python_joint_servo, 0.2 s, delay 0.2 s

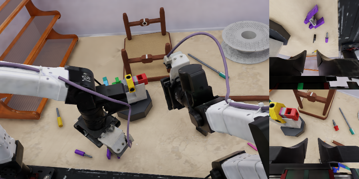R joints 29 60 18 18 -1 0, 276 -150 97, 78 45 -44, 49 -87 -1, 39. L joints -69 95 66 -64 -12 51, 147 93 85, 16 14 -98, -85 51 -7, 39. Camera -250 -196 701, 65 21 -73, 14 -98 -16
right.servo_j([0.500, 1.053, 0.311, 0.306, -0.025, 0.002])
right.gripper.move(0.039)
left.servo_j([-1.208, 1.667, 1.146, -1.111, -0.209, 0.892])
left.gripper.move(0.039)

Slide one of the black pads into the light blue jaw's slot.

left.servo_j([-1.204, 1.689, 1.086, -1.049, -0.150, 0.968])
left.gripper.move(0.040)
